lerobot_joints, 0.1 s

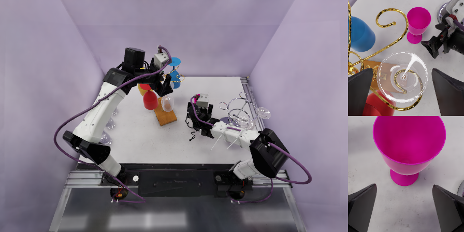R joints 41 88 49 0 46 27, 356 -134 133, 89 -17 -42, -17 -99 4, 81. L joints -26 96 112 -49 29 16, 363 47 357, 44 -76 -48, -86 -52 2, 85. Camera -110 11 858, 51 0 -86, 0 -100 0
{"right_j1.pos": 41.4, "right_j2.pos": 87.7, "right_j3.pos": 49.0, "right_j4.pos": 0.3, "right_j5.pos": 46.2, "right_j6.pos": 26.6, "right_grip.pos": 89, "left_j1.pos": -25.8, "left_j2.pos": 96.3, "left_j3.pos": 111.8, "left_j4.pos": -49.3, "left_j5.pos": 29.2, "left_j6.pos": 16.1, "left_grip.pos": 94}

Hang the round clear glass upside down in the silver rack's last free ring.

{"right_j1.pos": 42.1, "right_j2.pos": 88.4, "right_j3.pos": 48.6, "right_j4.pos": 2.8, "right_j5.pos": 48.8, "right_j6.pos": 27.7, "right_grip.pos": 88, "left_j1.pos": -25.8, "left_j2.pos": 96.3, "left_j3.pos": 111.8, "left_j4.pos": -49.3, "left_j5.pos": 29.2, "left_j6.pos": 16.1, "left_grip.pos": 93}
